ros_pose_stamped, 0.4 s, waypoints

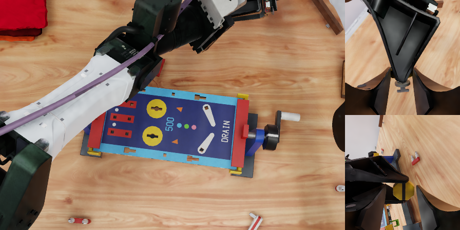R 504 -98 124, 2 95 -31, 35 -30 -89, 48. L 493 -91 125, 51 -80 -32, -86 -49 -15, 33. Camera 148 -1 755, 24 0 -97, 0 -100 0
right_pose: {position: {x: 0.5039, y: -0.0981, z: 0.1243}, orientation: {x: -0.798, y: -0.139, z: -0.114, w: 0.575}}
right_gripper: {position: 0.0485}
left_pose: {position: {x: 0.4926, y: -0.0906, z: 0.1253}, orientation: {x: 0.679, y: -0.447, z: 0.532, w: 0.237}}
left_gripper: {position: 0.0328}

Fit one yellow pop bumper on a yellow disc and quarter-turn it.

right_pose: {position: {x: 0.5038, y: -0.1000, z: 0.1218}, orientation: {x: -0.799, y: -0.133, z: -0.112, w: 0.576}}
right_gripper: {position: 0.0494}
left_pose: {position: {x: 0.4916, y: -0.0896, z: 0.1271}, orientation: {x: 0.678, y: -0.449, z: 0.531, w: 0.238}}
left_gripper: {position: 0.0000}
